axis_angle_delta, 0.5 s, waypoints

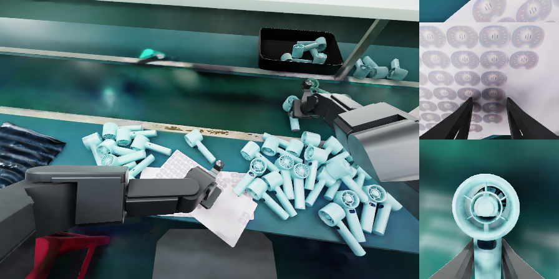R 708 -327 31, 43 12 -90, 3 -99 -12, 31. L 366 49 17, 2 0 -100, -57 -82 -1, 43. Base. Camera 217 26 656, 50 0 -87, 0 -100 0

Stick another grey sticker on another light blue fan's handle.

right position: -0.8 0.6 -1.1; rotation: -0.47 0.79 0.39 1.6; gripper: 5.4
left position: -0.7 0.0 -0.2; rotation: -0.10 0.98 0.16 1.1; gripper: 4.2
base: 0.0 0.0 0.0
